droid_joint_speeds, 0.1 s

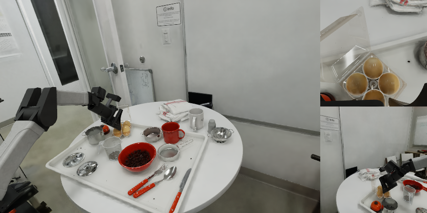R joints 20 155 130 -29 18 24, 590 172 69, 62 -11 -77, -17 -99 0, 58. Camera 46 -511 560, 74 51 -43, 52 -85 -12

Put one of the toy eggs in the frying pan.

[0.00, -0.01, -0.03, 0.03, 0.00, 0.00, 0.23]
